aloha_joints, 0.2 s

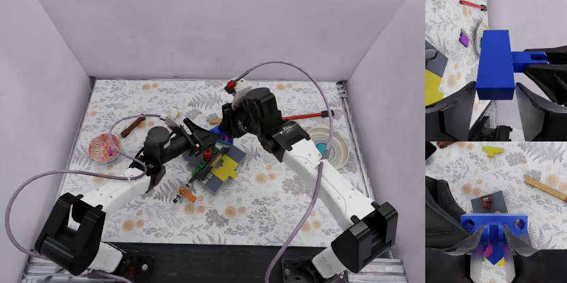R joints 31 99 89 -25 -12 6, 396 -14 249, 58 60 -55, 61 -77 -19, 21. L joints -25 93 48 32 26 -73, 367 19 204, 62 -76 -20, -4 -29 96, 51. Camera -5 10 909, 46 2 -89, 2 -100 0
[-0.438, 1.620, 0.836, 0.562, 0.456, -1.269, 0.55, 0.547, 1.720, 1.560, -0.437, -0.217, 0.098, 0.23]

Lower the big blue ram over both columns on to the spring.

[-0.388, 1.506, 0.764, 0.532, 0.503, -1.248, 0.55, 0.547, 1.718, 1.562, -0.429, -0.218, 0.098, 0.00]
